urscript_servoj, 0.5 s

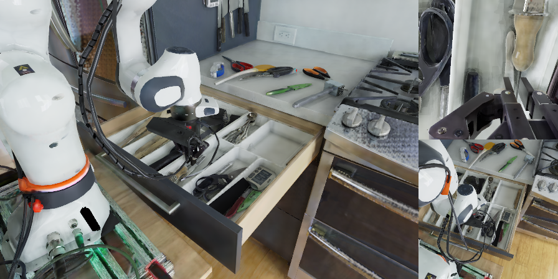R joints -2 11 2 -166 7 179 -19, 337 -7 -115, 2 0 -100, -20 98 0, 15. Camera -63 -514 412, 56 59 -57, 72 -70 -2
servoj([-0.0347, 0.1964, 0.0427, -2.8929, 0.1182, 3.1324, -0.3277])
rq_move(210)

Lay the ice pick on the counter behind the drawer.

servoj([-0.0383, 0.2083, 0.0447, -2.8851, 0.1187, 3.1380, -0.3292])
rq_move(209)
